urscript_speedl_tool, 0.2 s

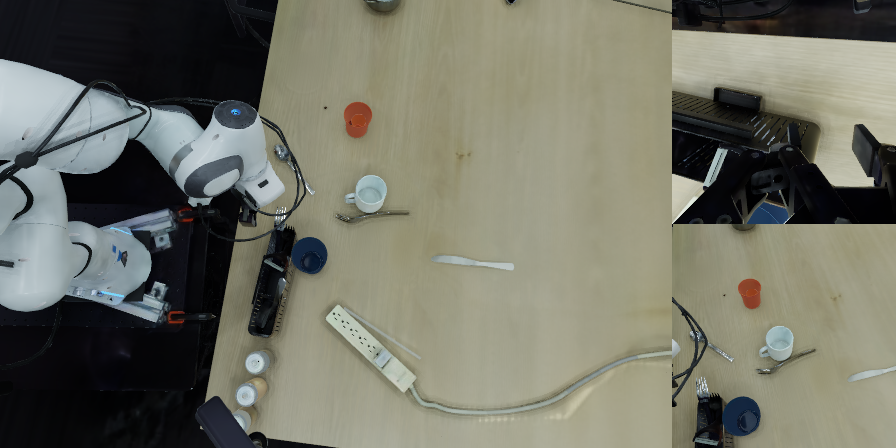R -192 1011 278, -8 97 -25, 7 25 96, 43. Camera 1166, 0 97 24, 100 0 0

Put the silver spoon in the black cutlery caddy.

speedl(in_tool([-0.033, 0.140, 0.022, -0.12, -0.13, 0.62]), a=5)
rq_move(127)
